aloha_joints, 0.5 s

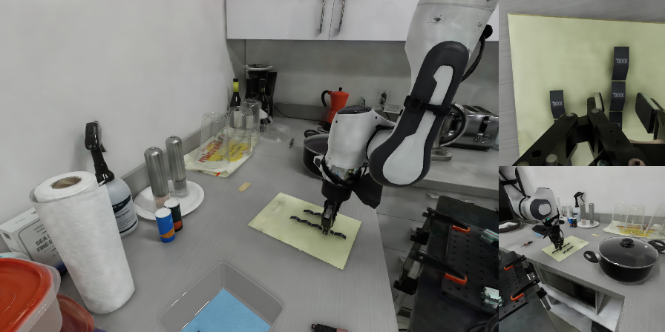R joints 8 25 1 -148 -13 173 14, 417 94 19, 1 0 -100, -14 99 0, 38. Camera 259 645 495, 56 -69 -47, -77 -63 1
[0.145, 0.437, 0.023, -2.580, -0.219, 3.024, 0.244, 0.44]

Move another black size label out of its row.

[0.147, 0.442, 0.021, -2.583, -0.224, 3.026, 0.247, 0.39]
